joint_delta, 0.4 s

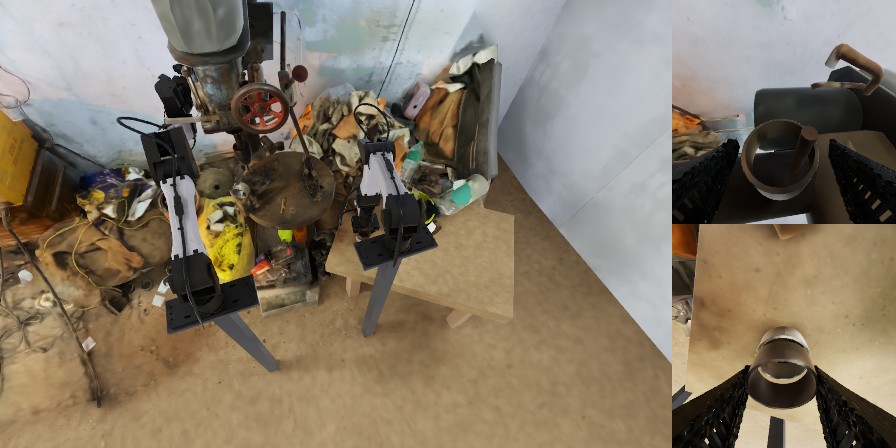R joints -12 193 95 7 -1 -2, 297 -304 52, -1 1 -100, -17 -99 -1, 62. L joints -1 168 136 39 26 -91, 740 149 611, 88 -47 11, -11 3 99, 93. Camera -341 49 1240, 51 -18 -84, -33 -94 0

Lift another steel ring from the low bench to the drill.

R503376389521498504459 L526498494501500497501
